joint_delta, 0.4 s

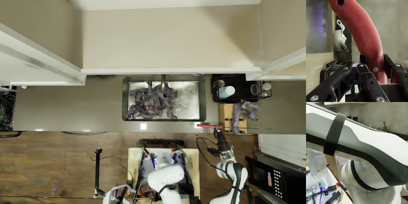R joints 21 -52 -93 -141 50 124 -38, 352 -346 149, 92 38 2, -1 -1 100, 31. Camera 420 54 1150, 9 6 -99, 5 -100 -6

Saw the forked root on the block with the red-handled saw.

R435518544438504503509469
